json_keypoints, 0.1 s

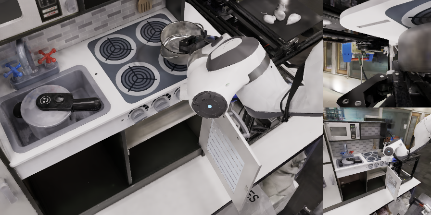R 659 -142 593, 65 -67 -36, 72 70 1, 5. Camera 163 470 1344, 43 -40 -81, -68 -73 0
{"arm": {"points": [580.4, -61.5, 636.4, 649.4, -150.4, 592.7, 667.7, -132.7, 592.8]}}

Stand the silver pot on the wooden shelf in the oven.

{"arm": {"points": [574.9, -61.6, 647.2, 644.5, -149.2, 602.7, 659.0, -135.3, 602.6]}}
